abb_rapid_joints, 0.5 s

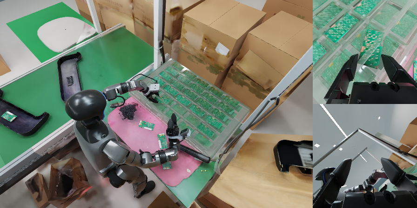R joints -35 -24 -35 26 71 62 75, 309 -178 228, 39 49 78, 75 33 -58, 67. L joints -80 30 -48 43 -36 46 -34, 419 36 75, 44 -50 -75, -77 -64 -2, 55. Camera -54 -431 1000, 39 40 -83, 71 -70 0
T_ROB_R: MoveAbsJ [-35.0,-23.8,-34.8,26.1,70.6,61.9,75.5], vmax, fine, tool0;
T_ROB_R: g_MoveTo 67.0;
T_ROB_L: MoveAbsJ [-80.4,30.0,-48.1,43.1,-36.5,46.0,-33.5], vmax, fine, tool0;
T_ROB_L: g_MoveTo 54.7;

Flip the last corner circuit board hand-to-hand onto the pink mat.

T_ROB_R: g_MoveTo 67.8;
T_ROB_L: MoveAbsJ [-77.9,28.1,-39.8,30.3,-44.1,66.0,-14.4], vmax, fine, tool0;
T_ROB_L: g_MoveTo 53.1;
